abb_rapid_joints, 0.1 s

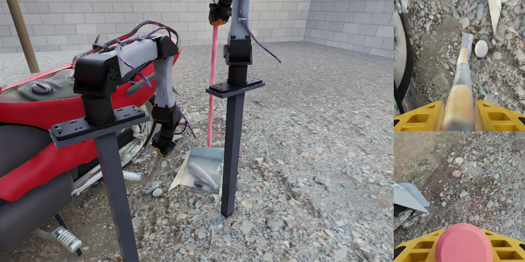R joints -38 92 68 -19 -13 -11, 379 -475 779, 70 -26 -67, -35 -94 -1, 23. L joints -57 176 82 18 -22 21, 262 -59 273, 44 0 -90, -87 -26 -43, 23. Camera -531 367 853, 69 -55 -47, -62 -78 0
T_ROB_R: MoveAbsJ [-37.5,92.2,68.1,-19.0,-13.1,-10.9], vmax, fine, tool0;
T_ROB_R: g_MoveTo 23.2;
T_ROB_L: MoveAbsJ [-57.2,175.9,82.3,18.4,-21.7,20.7], vmax, fine, tool0;
T_ROB_L: g_MoveTo 22.5;

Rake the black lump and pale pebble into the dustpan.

T_ROB_R: g_MoveTo 0.0;
T_ROB_L: MoveAbsJ [-61.1,174.2,79.3,16.0,-22.5,14.4], vmax, fine, tool0;
T_ROB_L: g_MoveTo 0.0;
